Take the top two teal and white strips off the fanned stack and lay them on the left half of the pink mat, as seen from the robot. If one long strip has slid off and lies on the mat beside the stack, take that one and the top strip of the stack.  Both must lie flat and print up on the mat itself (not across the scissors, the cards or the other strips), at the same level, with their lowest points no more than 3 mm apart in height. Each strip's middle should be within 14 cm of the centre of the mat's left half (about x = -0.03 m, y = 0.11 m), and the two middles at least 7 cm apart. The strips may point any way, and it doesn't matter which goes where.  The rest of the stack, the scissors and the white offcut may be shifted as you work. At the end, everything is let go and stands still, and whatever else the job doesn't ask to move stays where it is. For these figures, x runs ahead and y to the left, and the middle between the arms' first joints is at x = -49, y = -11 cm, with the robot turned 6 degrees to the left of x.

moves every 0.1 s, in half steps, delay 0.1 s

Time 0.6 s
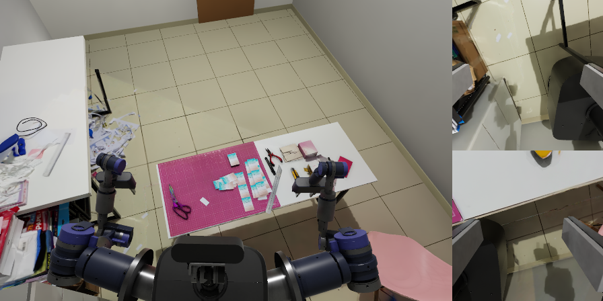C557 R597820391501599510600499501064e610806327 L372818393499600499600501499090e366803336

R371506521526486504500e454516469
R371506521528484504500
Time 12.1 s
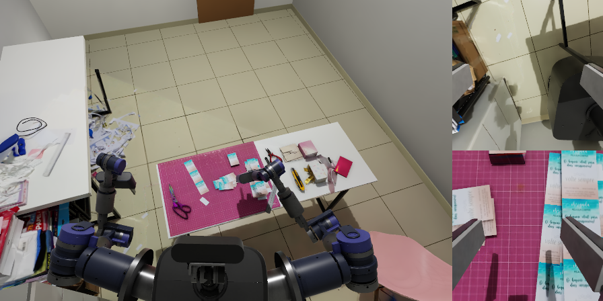C557 R528829424483586548595502530061e599803336 L372818393499600499600501499090e366803336

R583536498
R553552498
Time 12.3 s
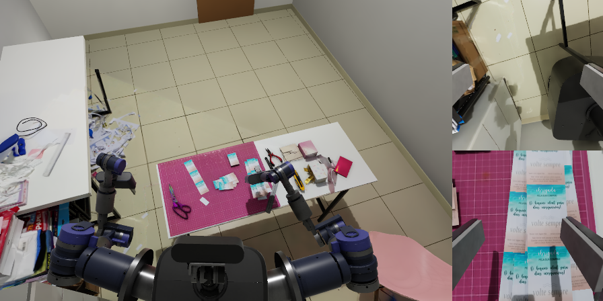C557 R542832424485586549596502526061e608805331 L372818393499600499600501499090e366803336

R527544498
R509532497
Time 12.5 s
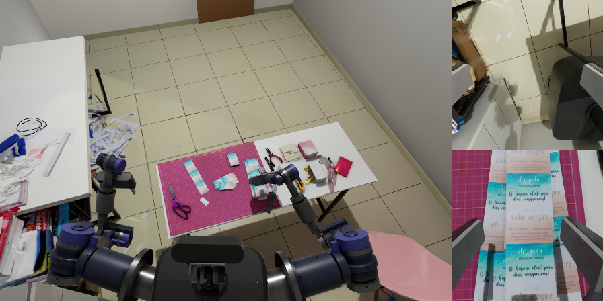C557 R546837424485586549597502526061e612806328 L372818393499600499600501499090e366803336

R500516500
R500506500
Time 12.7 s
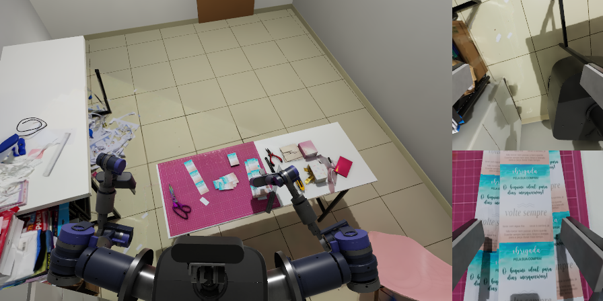C557 R547839424485586549597502526061e613806327 L372818393499600499600501499090e366803336

hold
hold
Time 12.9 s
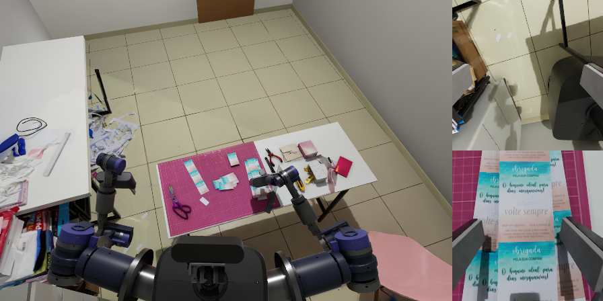C557 R547839424485586549597502526061e613806327 L372818393499600499600501499090e366803336

hold
R502502500
R502504500
R502504500
R504504501
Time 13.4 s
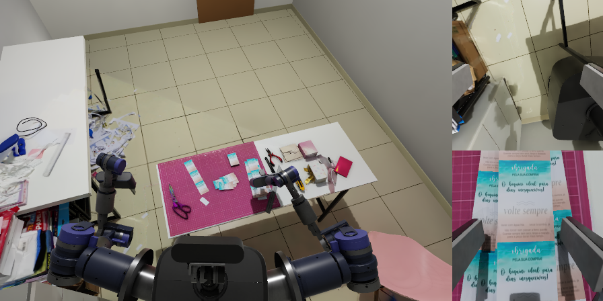C557 R547840424485586549597502526061e613806327 L372818393499600499600501499090e366803336

R502506500
R502506500
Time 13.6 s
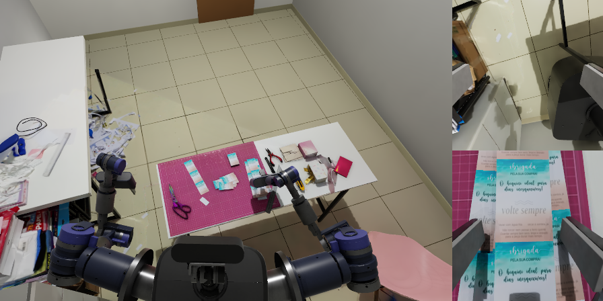C557 R547840424485586549597502526061e614806326 L372818393499600499600501499090e366803336

R504504501
R502504500
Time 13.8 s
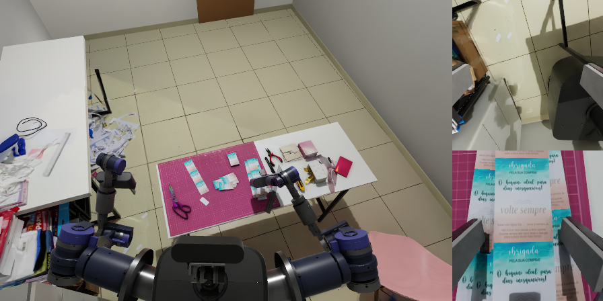C557 R547841424485586549597502526061e614806326 L372818393499600499600501499090e366803336

R500504502
R500504500
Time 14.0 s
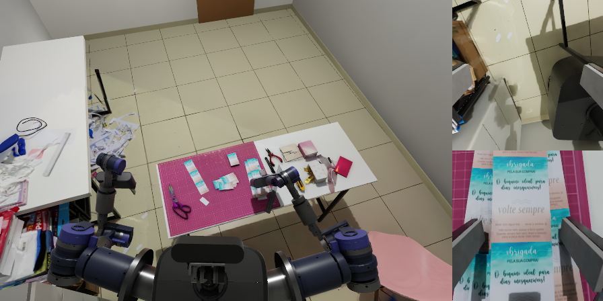C557 R548841424485586549597502526061e614806326 L372818393499600499600501499090e366803336

R502504500
R502504500
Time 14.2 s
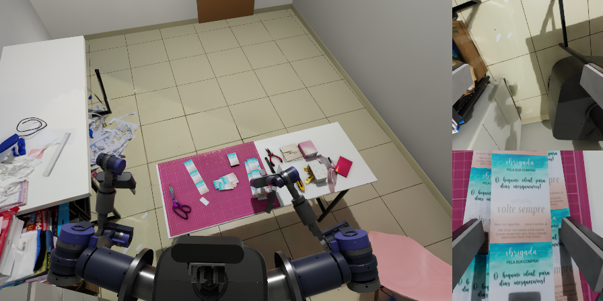C557 R548841424485586549597502526061e614806326 L372818393499600499600501499090e366803336

R500504500
R500506498
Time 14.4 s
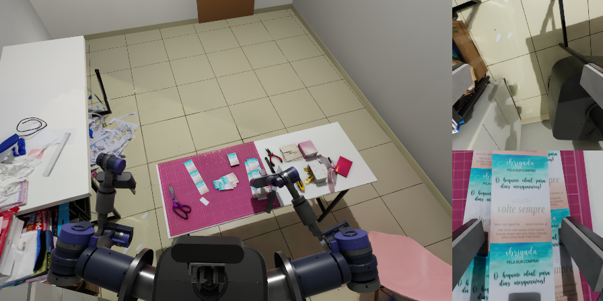C557 R548842424485586549597502526061e614806326 L372818393499600499600501499090e366803336

R500500500
R500500500
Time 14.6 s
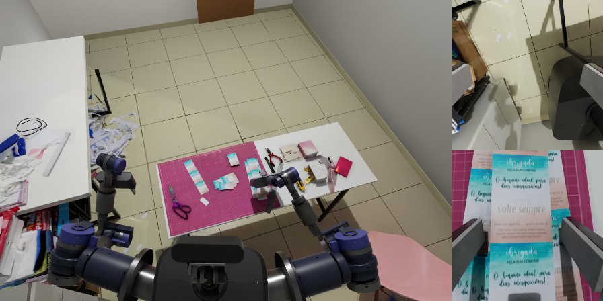C557 R547842424485586549596502526061e614806326 L372818393499600499600501499090e366803336

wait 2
R500502500500500500495
R500502500500500500495
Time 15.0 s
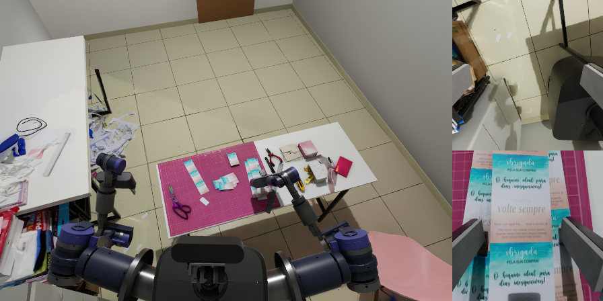C557 R548842424485586549596502526060e614806326 L372818393499600499600501499090e366803336

R500500500500500500495
R500500500500500500495
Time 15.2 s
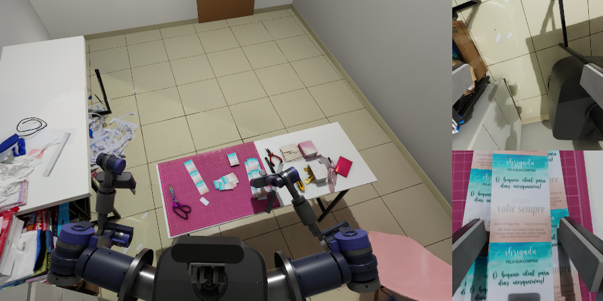C557 R548842425485586549596502526057e614806326 L372818393499600499600501499090e366803336

R500502498500500500495
R500502498500500500495
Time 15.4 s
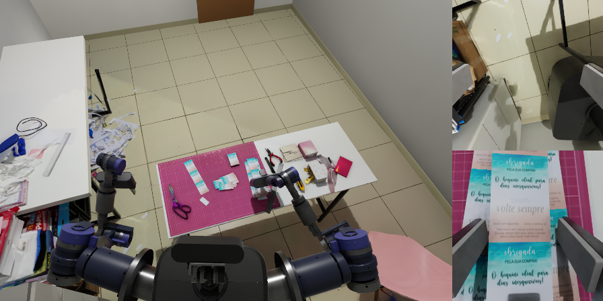C557 R548842425485586549596502526055e614806326 L372818393499600499600501499090e366803336

R500502500500500500495
R500500500500500500495
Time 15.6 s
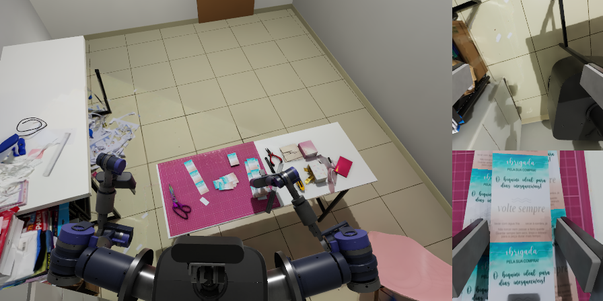C557 R547842425485585550596502527052e614806326 L372818393499600499600501499090e366803336

R500500500500500500495
R500502498500500500495
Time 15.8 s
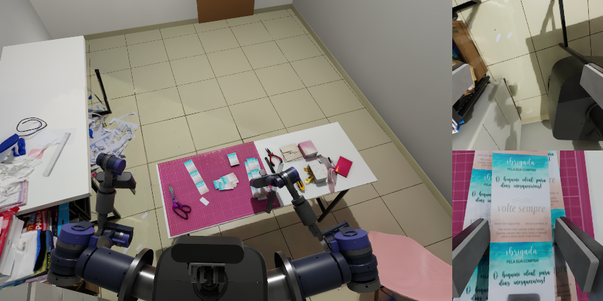C557 R547842425484585550596502527051e614806326 L372818393499600499600501499090e366803336

R500486498500500500508
R500472500
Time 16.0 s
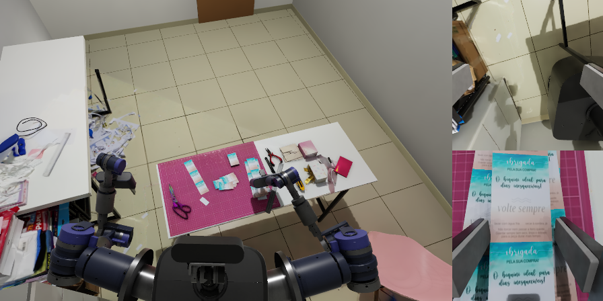C557 R547842424485586549596502527051e614806326 L372818393499600499600501499090e366803336

R482448499
R462428498
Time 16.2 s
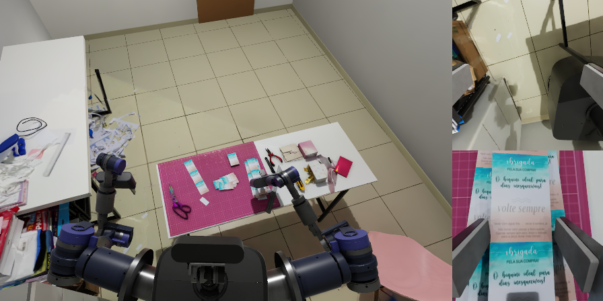C557 R547840423485586549596502527051e614806326 L372818393499600499600501499090e366803336

R418442496500496500500
R382466490500490500500
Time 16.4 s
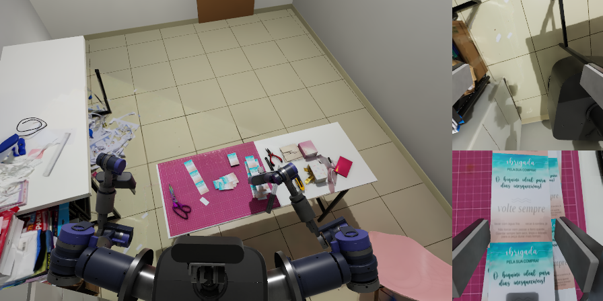C557 R542832423485586549596501527051e609805331 L372818393499600499600501499090e366803336

R365484486500486500500
R366494488500486500500
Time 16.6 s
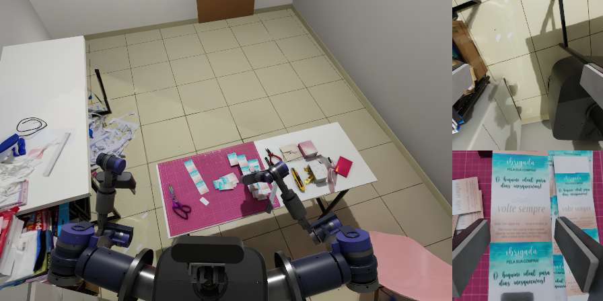C557 R529829422483586548595501531051e600803335 L372818393499600499600501499090e366803336

R365498486500484500500
R365496486502482500500e408484508
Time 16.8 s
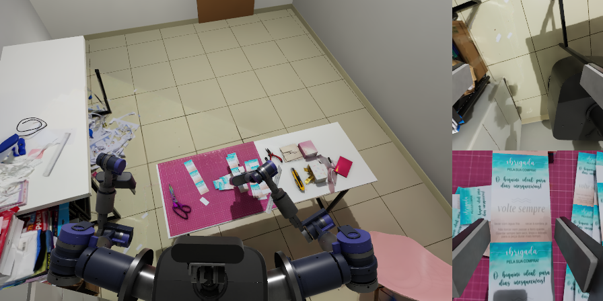C557 R516829421481586547593501535051e591802337 L372818393499600499600501499090e366803336

R365496486502482498500e408478506
R365498486500482500500
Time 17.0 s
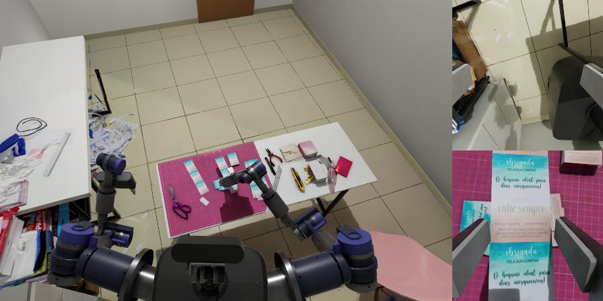C557 R502829419479586546591501541051e582800338 L372818393499600499600501499090e366803336

R364496487500480500500
R365496486500482500500
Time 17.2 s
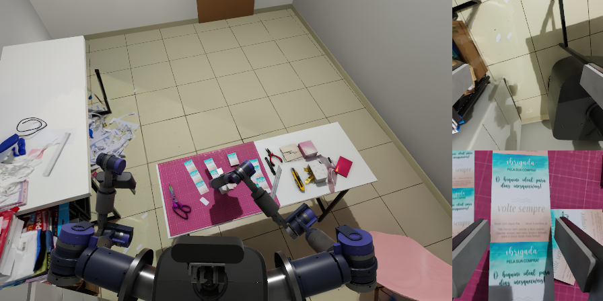C557 R488829418476586544588501547051e573797339 L372818393499600499600501499090e366803336

R365496486500484500500
R365494486502484498500
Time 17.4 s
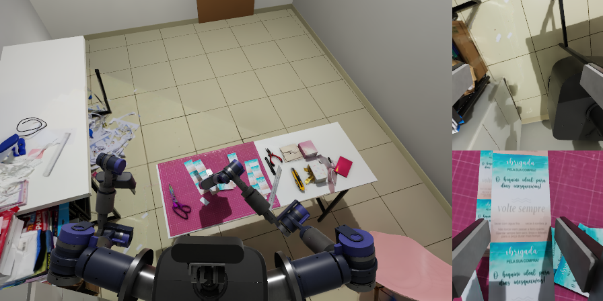C557 R474829417473587542585501553051e564793341 L372818393499600499600501499090e366803336

R369500486502488498500
R373506487500490500500
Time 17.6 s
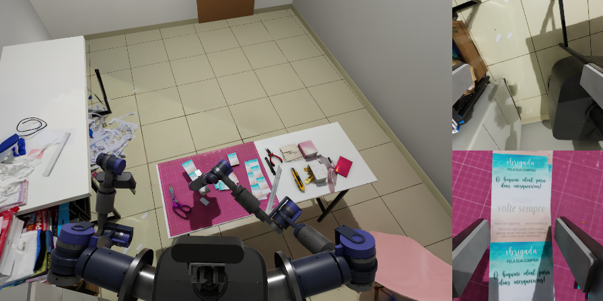C557 R464829416472587541583500556051e557789342 L372818393499600499600501499090e366803336

R406526490500494500500e441452505
R436544492e462468500
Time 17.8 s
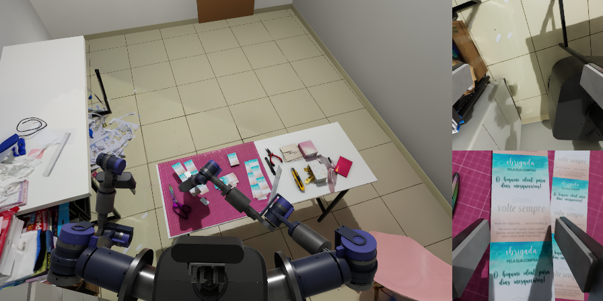C557 R450831415471587540581500559051e548782342 L372818393499600499600501499090e366803336

R470542495
R488532496
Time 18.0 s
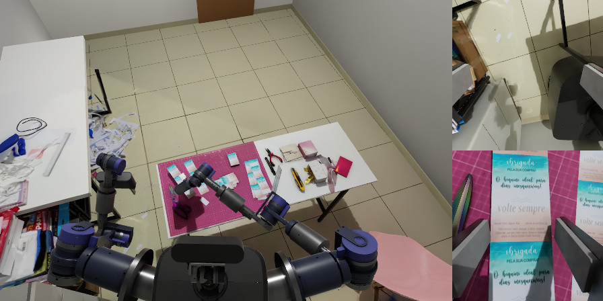C557 R443836414471587540580499560051e543778342 L372818393499600499600501499090e366803336

R496516499
R500504500
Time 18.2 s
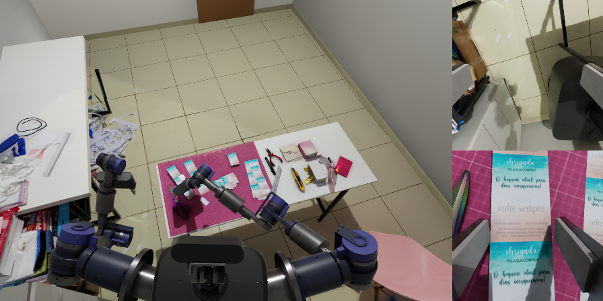C557 R442839414470587540580499560051e543778342 L372818393499600499600501499090e366803336

hold
hold
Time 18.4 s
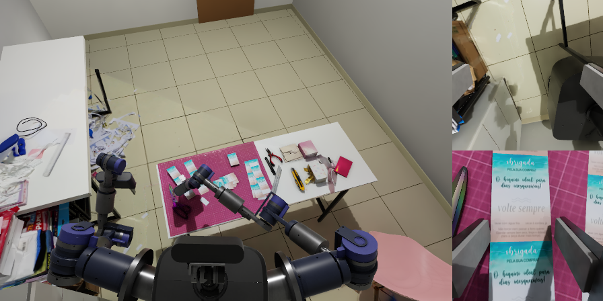C557 R442839414471587540580499560051e543778341 L372818393499600499600501499090e366803336

R500506500
R500512500
R498514500
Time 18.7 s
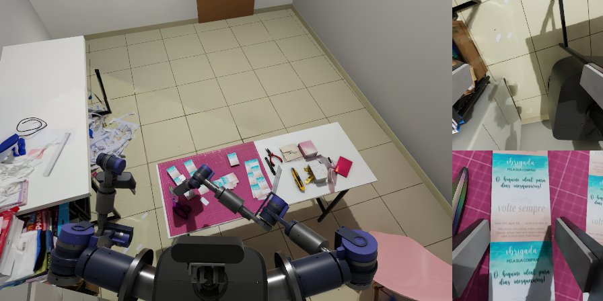C557 R442839414470586540580499560051e543778341 L372818393499600499600501499090e366803336

R500514500
R500510500500500500514
